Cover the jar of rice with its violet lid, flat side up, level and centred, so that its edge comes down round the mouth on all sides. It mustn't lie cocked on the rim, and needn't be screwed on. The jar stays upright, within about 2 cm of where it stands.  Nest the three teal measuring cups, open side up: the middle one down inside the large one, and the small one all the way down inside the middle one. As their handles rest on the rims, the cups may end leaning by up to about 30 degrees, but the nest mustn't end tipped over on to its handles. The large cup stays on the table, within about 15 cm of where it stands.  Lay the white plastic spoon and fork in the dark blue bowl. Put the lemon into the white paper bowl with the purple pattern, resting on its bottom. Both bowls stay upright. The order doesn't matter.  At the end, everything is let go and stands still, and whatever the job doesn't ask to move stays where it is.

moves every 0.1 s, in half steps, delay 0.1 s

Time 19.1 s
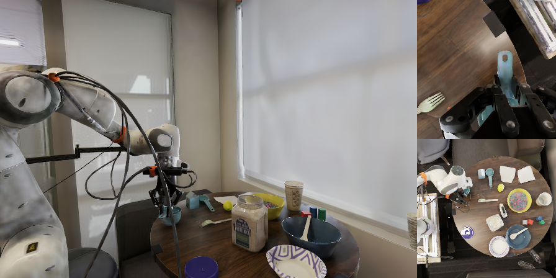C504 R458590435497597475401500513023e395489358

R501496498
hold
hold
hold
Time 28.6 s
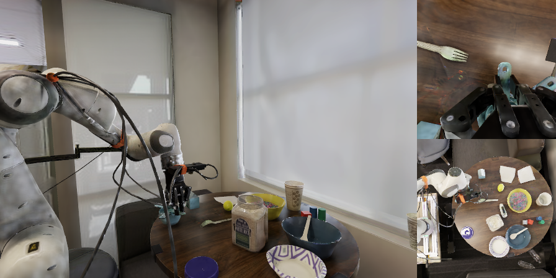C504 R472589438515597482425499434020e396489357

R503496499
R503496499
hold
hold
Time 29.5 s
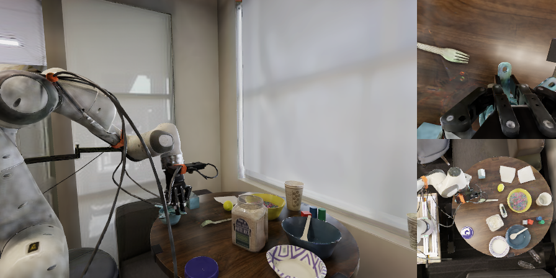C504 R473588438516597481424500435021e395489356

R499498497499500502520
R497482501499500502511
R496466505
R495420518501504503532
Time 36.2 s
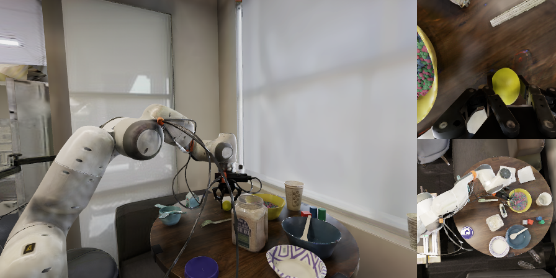C504 R522602480499600500400499503045e445510392

R512492507499500497460
R513472505498500499460
R522428498498502499490
R530388488498506499490
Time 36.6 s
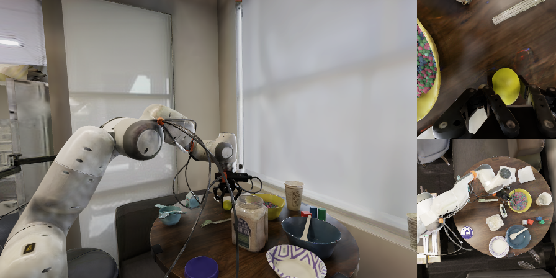C504 R523601481500600501400499503045e445510392

R546354464497512501490
R555336444497518501490
R567342414497524501490
R574356395499528504490
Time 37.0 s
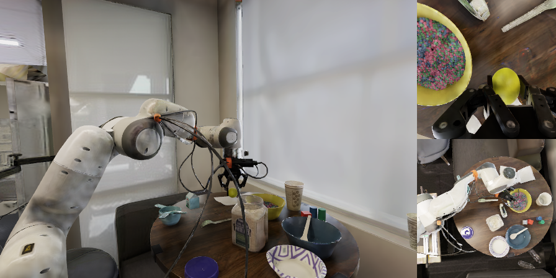C504 R530583476501600500400501508045e446510390

R575384376499530504490
R573406365500532506490
R569430353500532506490
R561446346500530506490
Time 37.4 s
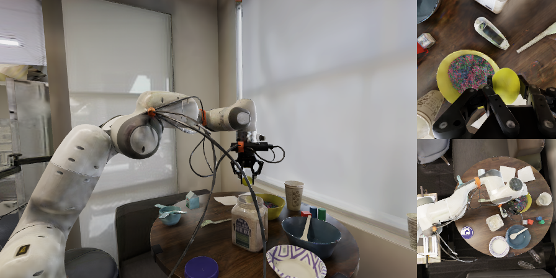C504 R544566457502600500403502523045e448509385

R553462338500526504490
R544474333500522504490
R531492328502514505490
R522506324502510507490
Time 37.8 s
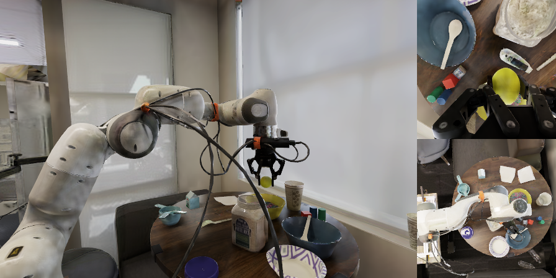C504 R555561435502600499406502534045e450507378

R510526326502506505490
R506540331
R496564342
R484582351
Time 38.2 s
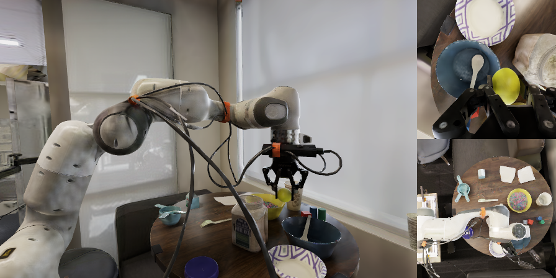C504 R563566404500600498408501539045e449504369

R474604370
R465622388
R460626420
R459624446
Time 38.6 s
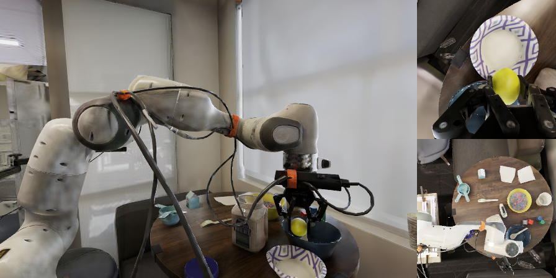C504 R563582382500600498408500539045e446502363

R463596473
R469572491
R478538502
R485518505
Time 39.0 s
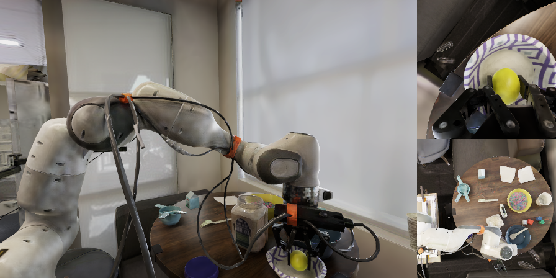C504 R560600376499600498408500539045e446501362

R489500507
R492494505
R492494505
R492494505
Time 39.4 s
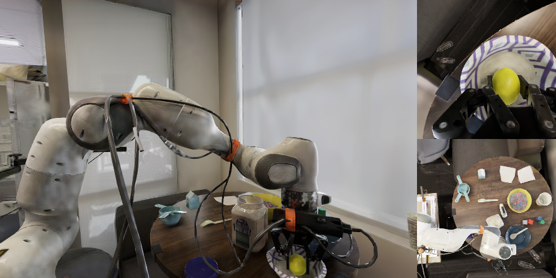C504 R559602376499600498408500539045e446501361

R492494505
R492494505
R492494505
R492494503
R495494502
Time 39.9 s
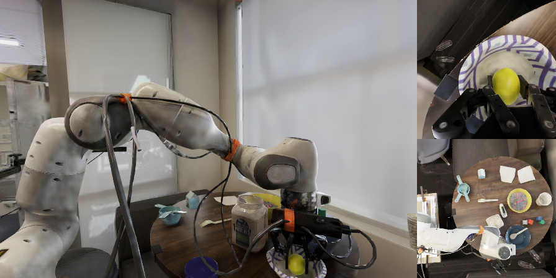C504 R559601377499600500408500539045e445501361

R499494502
R501496503
hold
hold
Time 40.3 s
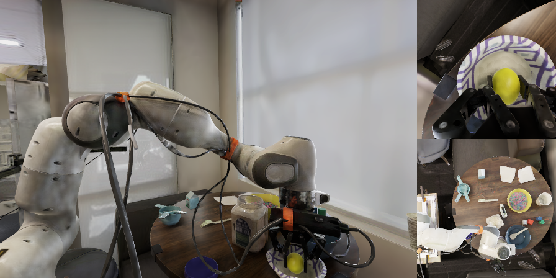C504 R558601377500600500408500539045e444500361

hold
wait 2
R503502499500500500522
R501500498500500500522
R503500499500500500522
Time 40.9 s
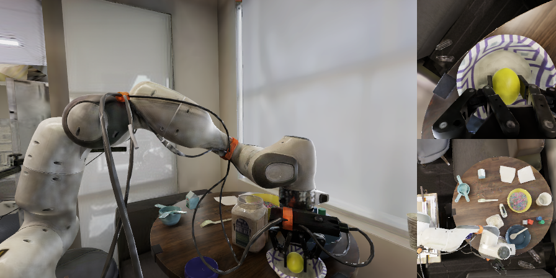C504 R558601377500600500408500539048e444500361

R502500501500500500515
R500486500500500500507
R498472499
R479434499500500500522
